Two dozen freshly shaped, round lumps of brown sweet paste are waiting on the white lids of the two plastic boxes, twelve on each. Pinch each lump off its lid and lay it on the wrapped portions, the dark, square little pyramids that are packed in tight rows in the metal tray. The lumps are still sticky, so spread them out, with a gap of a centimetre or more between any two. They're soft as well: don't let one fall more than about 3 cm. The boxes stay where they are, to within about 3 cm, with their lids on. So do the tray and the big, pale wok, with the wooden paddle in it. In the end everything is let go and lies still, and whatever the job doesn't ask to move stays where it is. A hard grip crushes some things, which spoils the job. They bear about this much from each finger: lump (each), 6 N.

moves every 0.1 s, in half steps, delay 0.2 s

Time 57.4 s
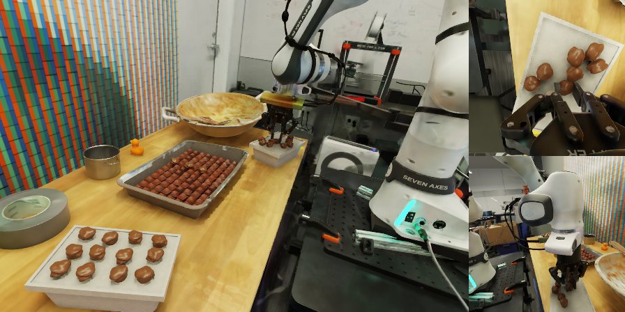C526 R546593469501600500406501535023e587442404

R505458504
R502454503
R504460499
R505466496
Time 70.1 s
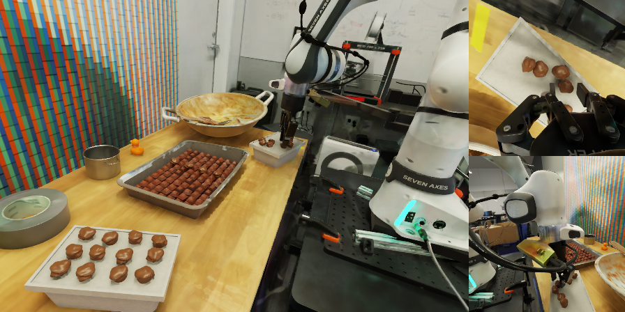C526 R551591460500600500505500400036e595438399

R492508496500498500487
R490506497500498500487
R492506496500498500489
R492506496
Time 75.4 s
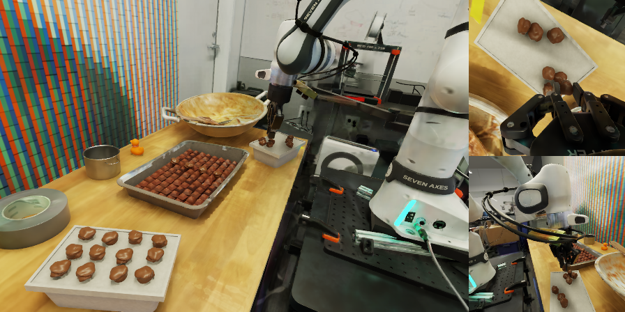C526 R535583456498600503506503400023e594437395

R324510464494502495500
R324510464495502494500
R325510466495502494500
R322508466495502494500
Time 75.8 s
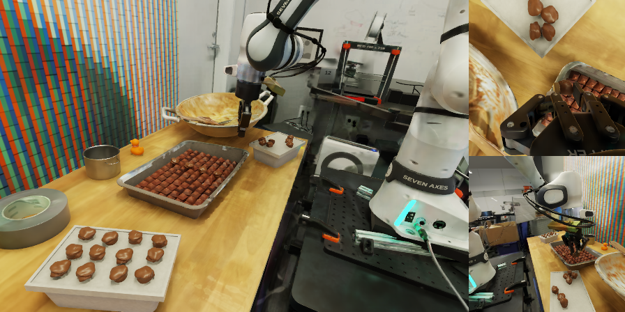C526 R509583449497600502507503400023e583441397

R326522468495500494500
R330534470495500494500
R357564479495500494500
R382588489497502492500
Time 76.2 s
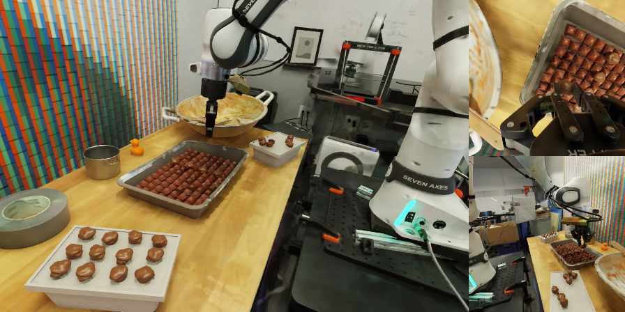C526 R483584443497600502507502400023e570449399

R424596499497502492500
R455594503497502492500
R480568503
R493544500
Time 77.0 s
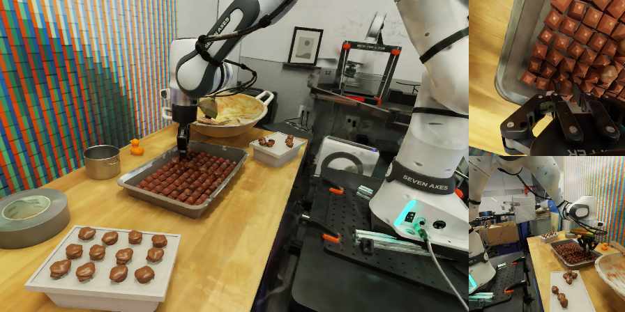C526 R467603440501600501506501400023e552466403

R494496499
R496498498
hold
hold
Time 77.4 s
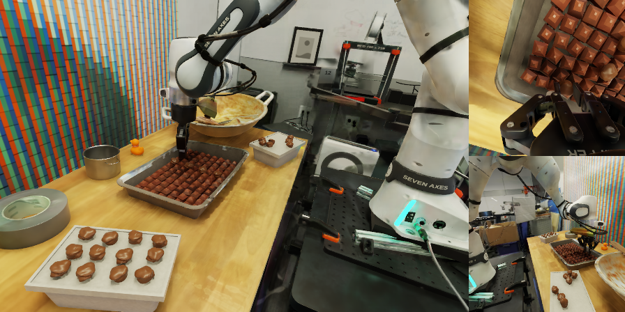C526 R466603440500600501506501400023e552466403

hold
hold
hold
hold
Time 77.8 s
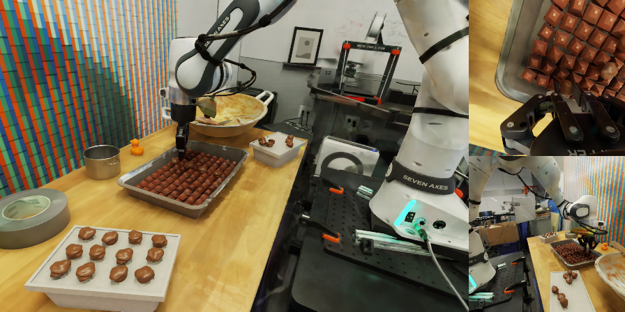C526 R466603440500600500506500400023e552466404

hold
hold
hold
hold
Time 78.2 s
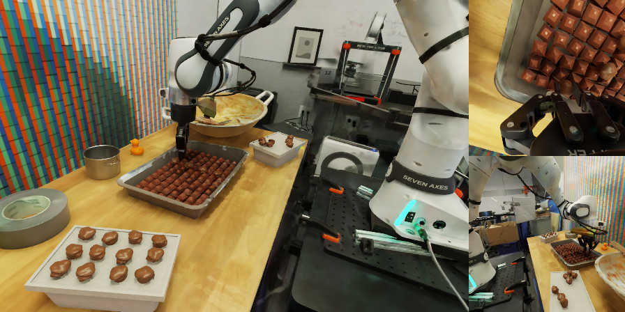C526 R466603440501600500506500400023e552466404

R503498500501500502513
R503498500501500502513
R503498500501500502511
R503500500
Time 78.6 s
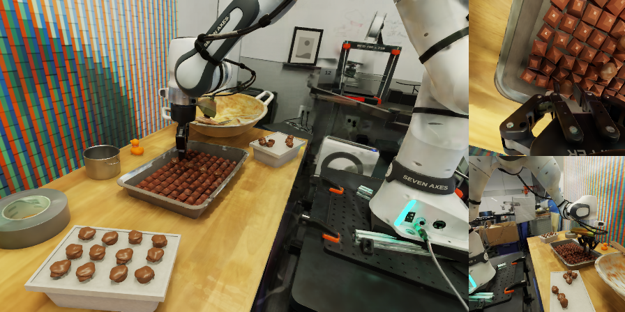C526 R466603440501600500506500400029e552466404

R503500500
R503498500
R502498499
R502500499
R502500499
R502498499
R502498499
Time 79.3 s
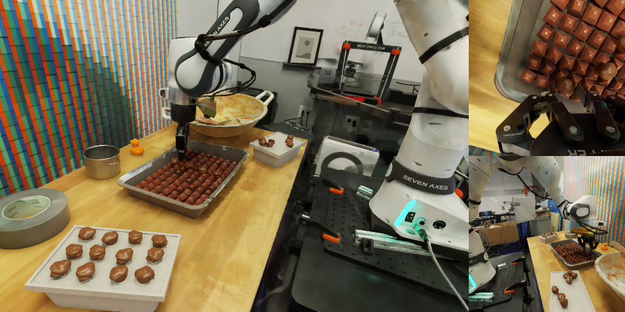C526 R466603440501600500506500400036e552466404

R506478498
R512456496
R530414500500506500500
R551380505499514498500
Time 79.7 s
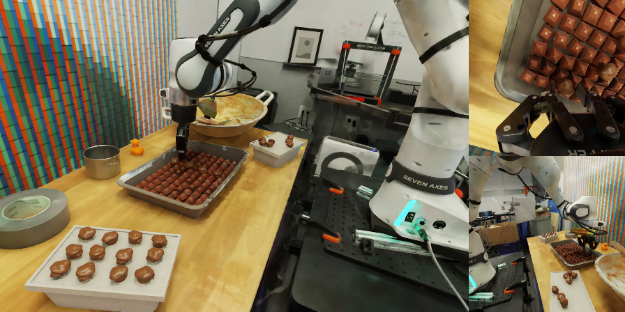C526 R466602440500600501506501400036e553465403

R599384519498530497500
R642402529496542495500
R680438533495552496500
R700468530495558496500
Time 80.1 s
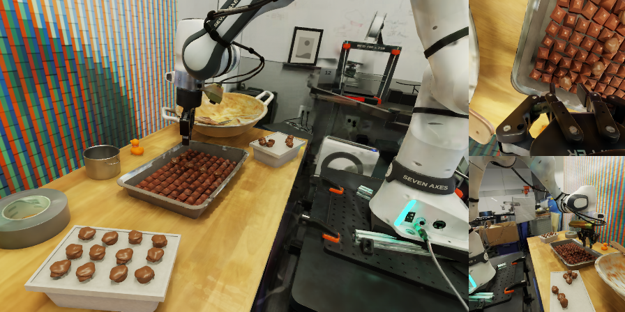C526 R471589443498600502497502400036e561457401

R704486525494560499500
R698490522497562502500
R692490519496562505500
R687488520496564505500
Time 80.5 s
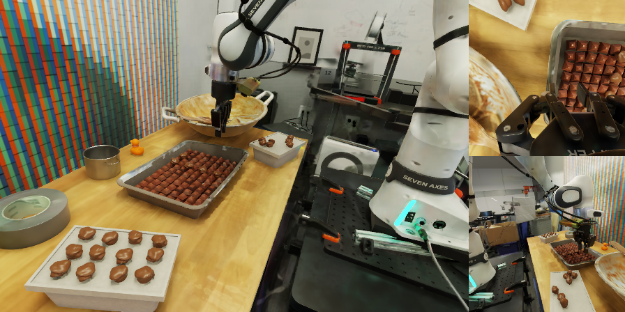C526 R499585451502600502470503405036e575446399

R684484522496564505500
R681484525498564507500
R665484524499562506500
R650484523499558506500
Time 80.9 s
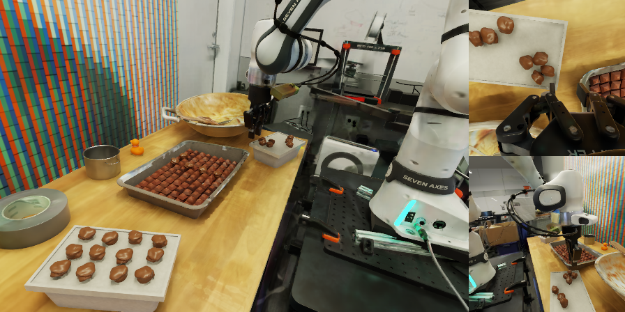C526 R528585456503600501442502419036e588440398

R622484519501548504500
R598484517501538504500
R565486514501522504500
R543488511501512502500
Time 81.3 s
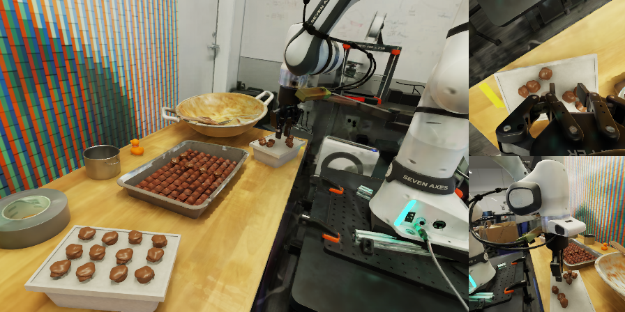C526 R551585460502600500421501439036e599436396

R522488509
R509490508
R502490509
R500492510
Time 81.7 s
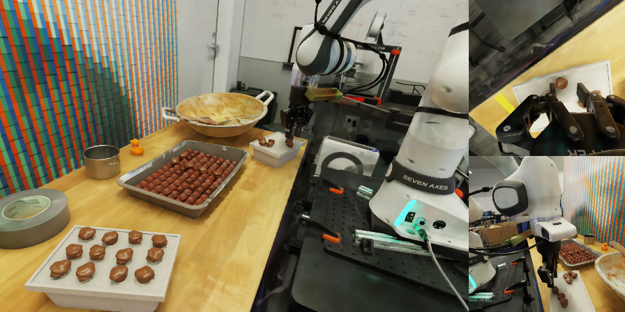C526 R558584460501600500417501444036e603435394

R500492510
R500492510
R500492510
R500492510
R500494507
R499498506
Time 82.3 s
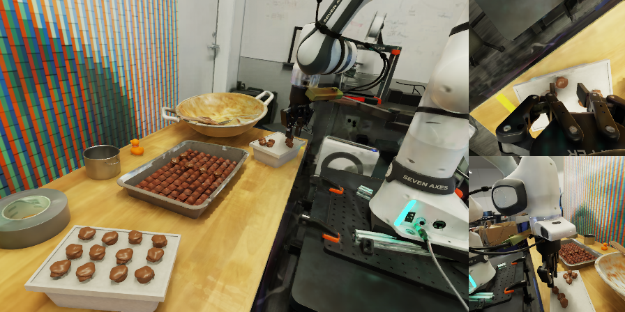C526 R558584461501600500417501445036e604435394

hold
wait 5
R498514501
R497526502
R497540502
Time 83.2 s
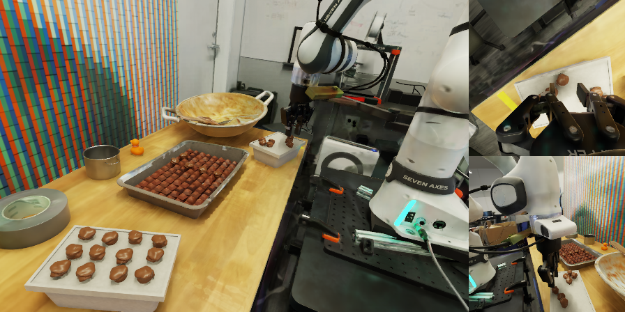C526 R558583462500600501416501445036e604435394

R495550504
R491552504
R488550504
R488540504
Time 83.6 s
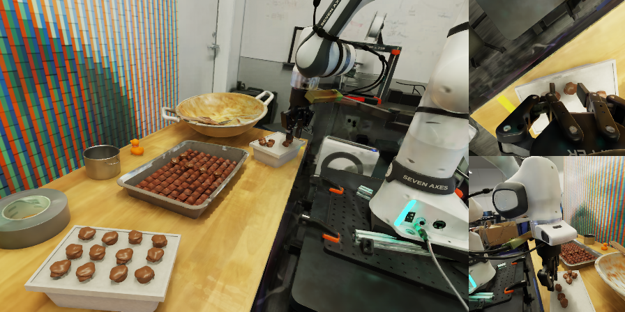C526 R559587462502600500416501445036e601436396

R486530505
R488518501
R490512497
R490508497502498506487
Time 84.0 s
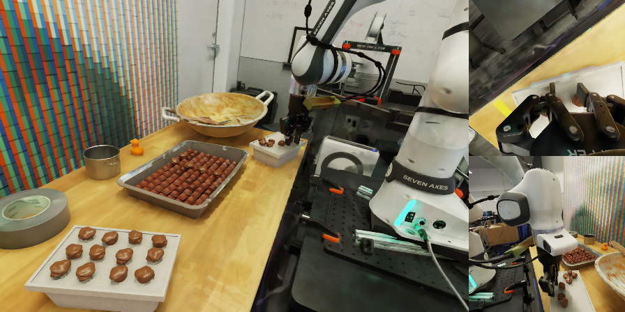C526 R559592462502600499416502445036e596438399

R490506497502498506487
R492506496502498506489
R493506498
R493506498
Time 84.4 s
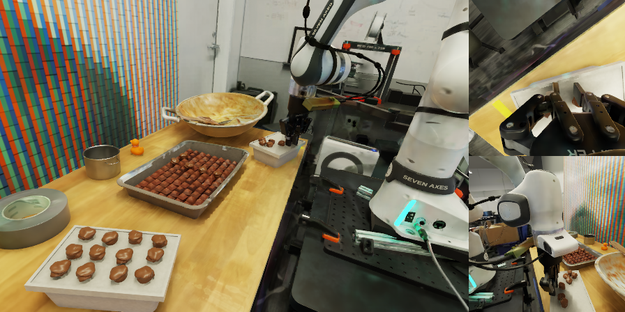C526 R559592462502600499416501445024e596438400

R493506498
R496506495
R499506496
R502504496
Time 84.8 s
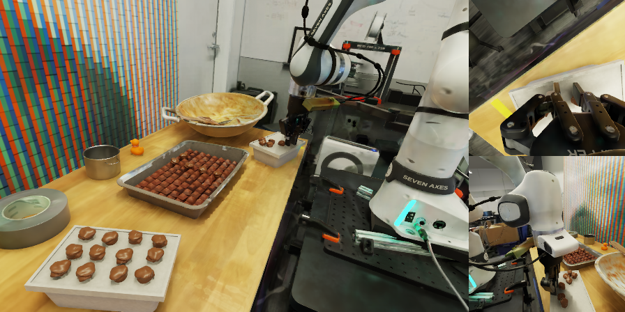C526 R558592462500600500417500445023e595438400

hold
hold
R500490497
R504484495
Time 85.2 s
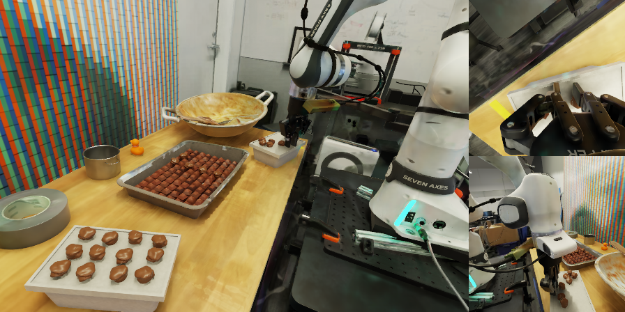C526 R558593461500600500417500444023e595438400

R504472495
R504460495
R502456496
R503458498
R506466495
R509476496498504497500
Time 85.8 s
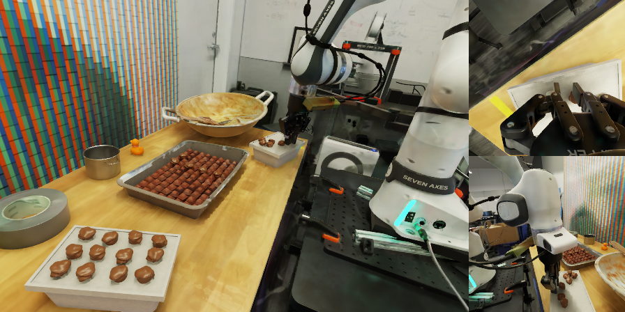C526 R557590462499600501417500444023e597437399

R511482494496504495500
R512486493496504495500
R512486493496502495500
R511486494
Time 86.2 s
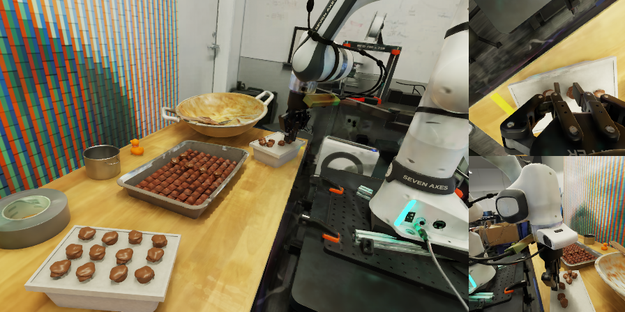C526 R557589462498600501417499444023e599437397

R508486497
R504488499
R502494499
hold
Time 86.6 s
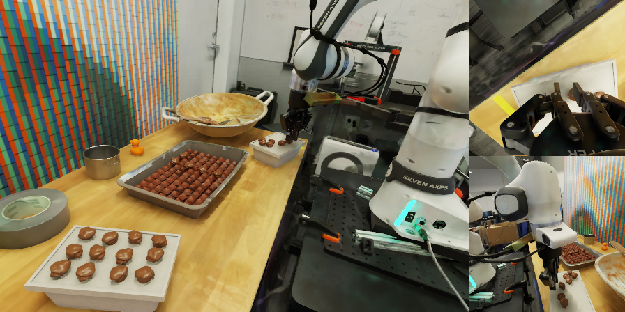C526 R558587461500600500417500444023e600436397

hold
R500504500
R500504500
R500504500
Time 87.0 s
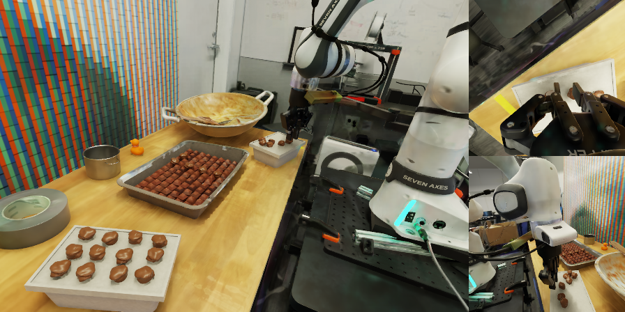C526 R558587461500600500417500445023e601436396

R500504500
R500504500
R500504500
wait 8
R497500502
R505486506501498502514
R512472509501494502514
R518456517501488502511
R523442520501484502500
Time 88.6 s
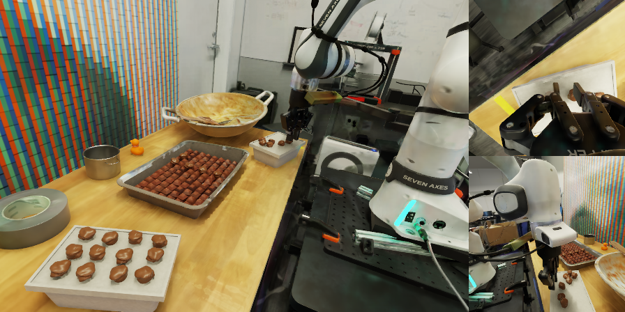C526 R559587461501600500417500444029e601436396

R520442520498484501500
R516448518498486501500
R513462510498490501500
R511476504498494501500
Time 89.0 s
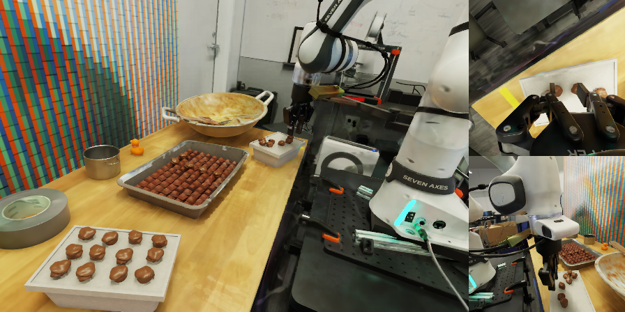C526 R560582464501600501421501439036e605435394

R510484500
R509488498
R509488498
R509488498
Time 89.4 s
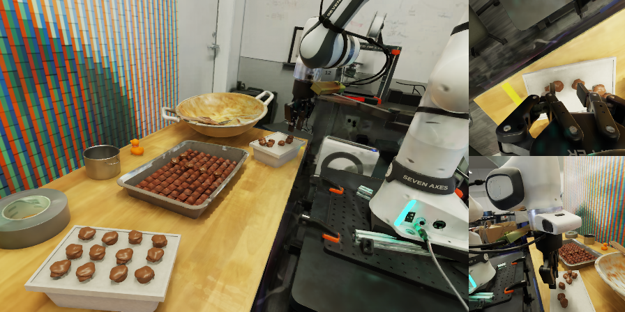C526 R560580465500600502422501437036e607435393

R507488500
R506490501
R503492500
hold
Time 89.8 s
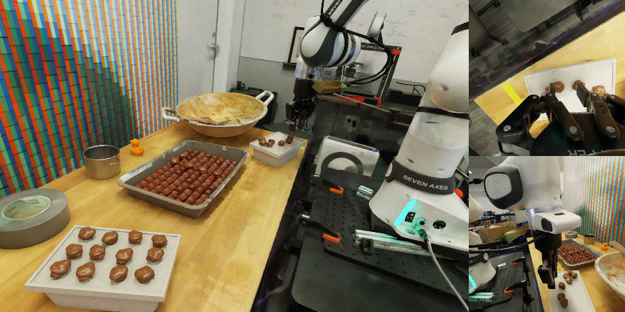C526 R561579465500600501423501437036e608435392

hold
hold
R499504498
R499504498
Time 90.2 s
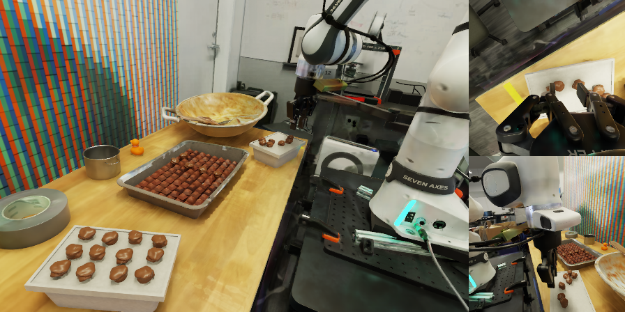C526 R562578465500600500423500437036e609434391

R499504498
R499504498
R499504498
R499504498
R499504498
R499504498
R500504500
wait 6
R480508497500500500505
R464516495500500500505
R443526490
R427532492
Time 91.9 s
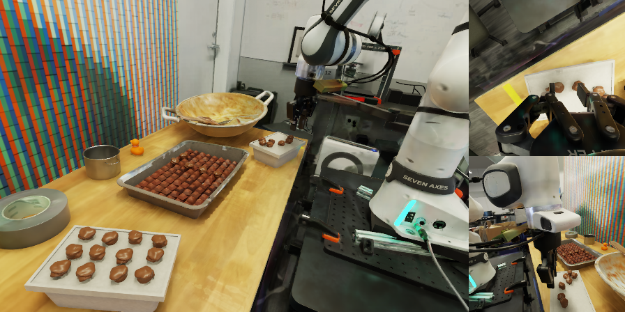C526 R561578465500600500423500436039e608435392

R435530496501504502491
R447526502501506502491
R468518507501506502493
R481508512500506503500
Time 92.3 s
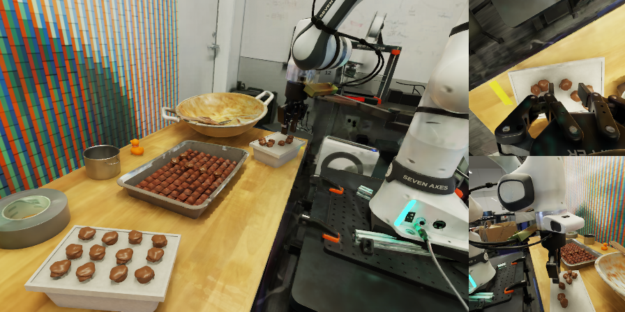C526 R553582462501600500425501434036e603435394

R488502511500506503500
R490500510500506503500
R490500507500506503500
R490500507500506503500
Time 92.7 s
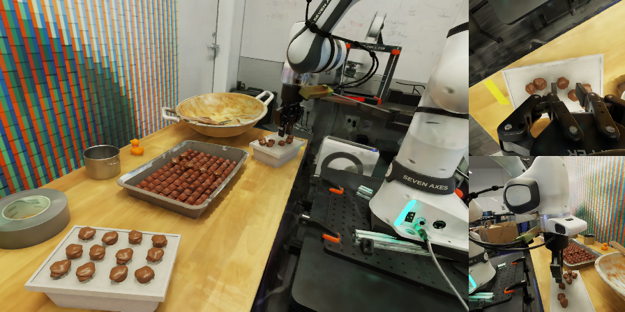C526 R551584462502600500424501435032e600436396

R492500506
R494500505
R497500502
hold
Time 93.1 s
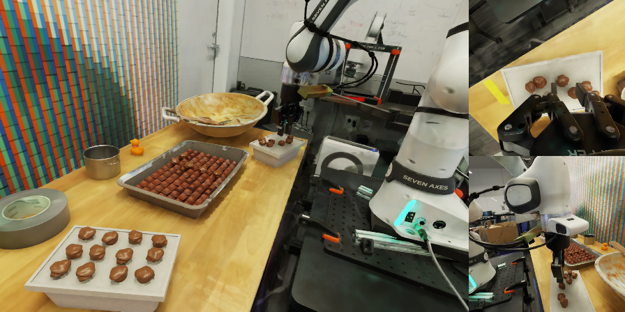C526 R550583463501600500423501436032e599436396

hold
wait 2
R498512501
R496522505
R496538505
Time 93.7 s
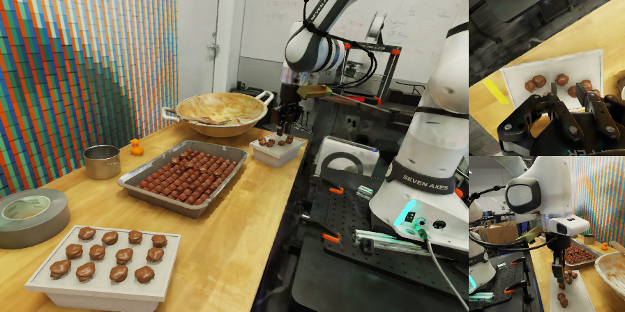C526 R550583463500600500423500437032e599437396

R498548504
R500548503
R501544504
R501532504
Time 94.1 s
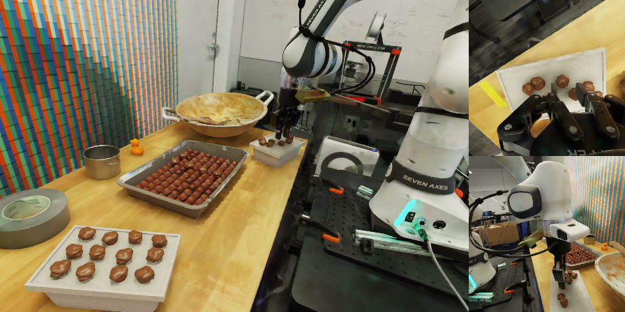C526 R549588463500600500422500438032e595438399

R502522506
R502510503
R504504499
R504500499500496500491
